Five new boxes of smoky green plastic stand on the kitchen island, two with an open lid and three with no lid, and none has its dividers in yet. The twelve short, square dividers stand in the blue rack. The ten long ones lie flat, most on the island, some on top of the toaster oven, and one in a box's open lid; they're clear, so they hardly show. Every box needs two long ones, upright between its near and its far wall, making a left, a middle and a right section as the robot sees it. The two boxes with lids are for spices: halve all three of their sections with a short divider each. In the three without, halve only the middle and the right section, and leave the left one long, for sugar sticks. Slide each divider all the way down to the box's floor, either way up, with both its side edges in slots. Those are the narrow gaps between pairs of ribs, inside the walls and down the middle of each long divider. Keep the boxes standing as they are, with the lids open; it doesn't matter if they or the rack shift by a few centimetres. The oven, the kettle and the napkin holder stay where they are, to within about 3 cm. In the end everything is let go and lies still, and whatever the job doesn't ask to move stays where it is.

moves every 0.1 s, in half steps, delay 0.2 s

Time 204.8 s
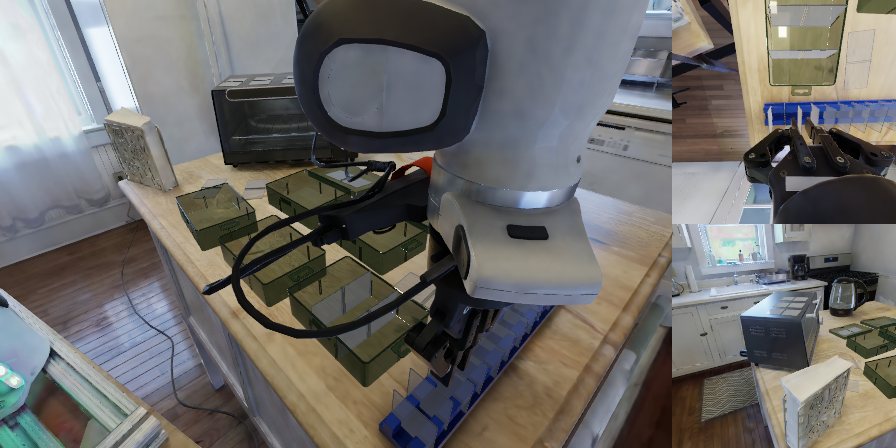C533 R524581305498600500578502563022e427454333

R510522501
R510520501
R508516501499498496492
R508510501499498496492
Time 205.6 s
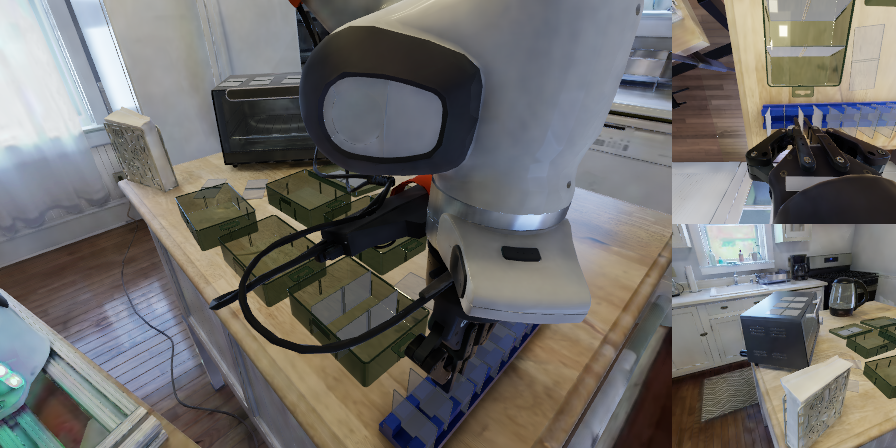C533 R524585305498600500578502563013e429455334

hold
hold
R496502499
R494500500
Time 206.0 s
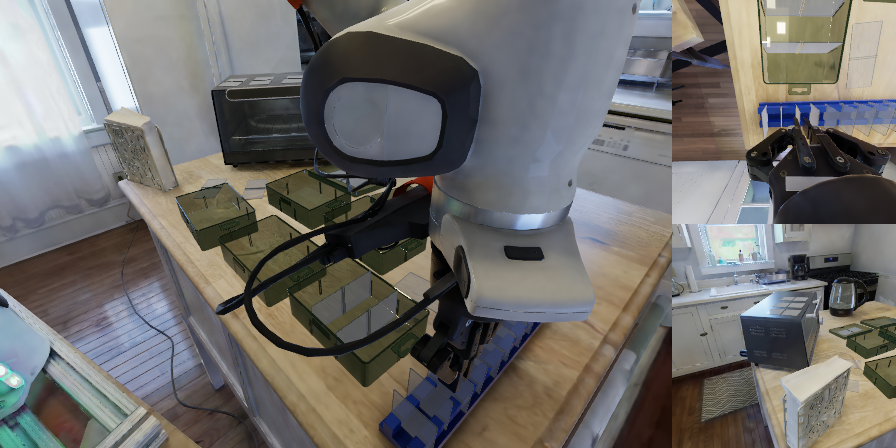C533 R526585305500600500577500564013e430455334

R493500502500500500486
R495500503500500500486
R495498503500500500490
R497496503
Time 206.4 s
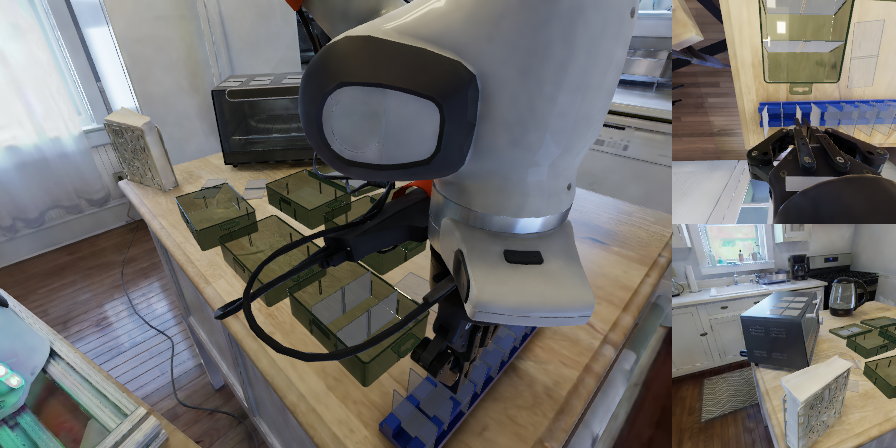C533 R525585305500600499577500564002e430455333

R497496503
R497496503
R497496503
R497496503
R497496503
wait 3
